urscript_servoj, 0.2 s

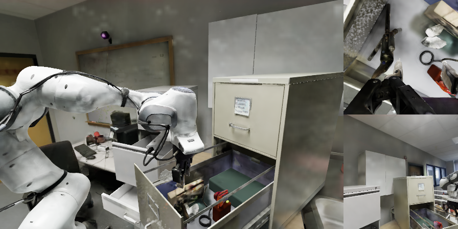R joints -56 -28 8 -137 12 110 30, 305 -274 417, 11 8 -99, 99 12 12, 62. Camera -171 -547 806, 81 53 -24, 54 -84 -4
servoj([-0.9725, -0.4928, 0.1395, -2.3889, 0.2103, 1.9116, 0.5270])
rq_move(75)

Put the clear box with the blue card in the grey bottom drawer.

servoj([-0.8900, -0.4278, 0.0694, -2.3260, 0.3023, 1.8642, 0.2439])
rq_move(60)
